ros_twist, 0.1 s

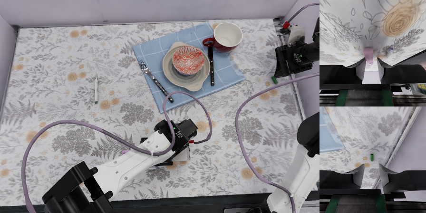R 486 -469 65, 31 8 -95, 25 -97 0, 47. L 218 52 15, -3 23 -97, -100 -2 2, 37. Camera 146 1 746, 32 -2 -95, -4 -100 0

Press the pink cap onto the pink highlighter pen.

right_twist: {linear: {x: 0.000, y: 0.000, z: 0.000}, angular: {x: 0.00, y: 0.00, z: 0.00}}
right_gripper: {position: 0.047}
left_twist: {linear: {x: 0.060, y: 0.037, z: 0.078}, angular: {x: -0.09, y: -0.12, z: 0.70}}
left_gripper: {position: 0.038}
